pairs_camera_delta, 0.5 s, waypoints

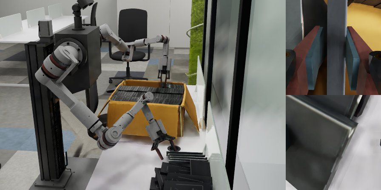R 136 313 1711, 45 89 -10, -85 39 -36, 77. L 139 -63 2282, -6 99 9, -100 -7 4, 19. Camera 919, 0 -94 -34

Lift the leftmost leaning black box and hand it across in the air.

R: position x=-32 y=+2 z=+2 rotation rx=+0.2 ry=-0.3 rz=+0.2 grip=+1 | L: grip=-1
